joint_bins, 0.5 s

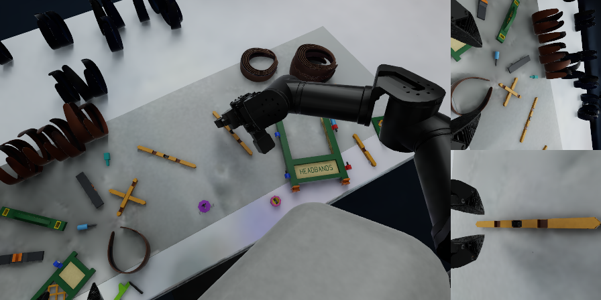R joints -67 -39 87 -78 78 -33 34, 577 -176 47, 49 11 -86, -22 98 0, 30. L joints 57 8 49 -160 28 48 -33, 267 336 225, 78 -23 -59, -28 -96 0, 92. Camera 165 21 872, 34 -17 -93, -44 -90 0

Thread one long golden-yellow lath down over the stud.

129 135 130 140 132 130 121 82 128 128 128 128 128 128 128 255
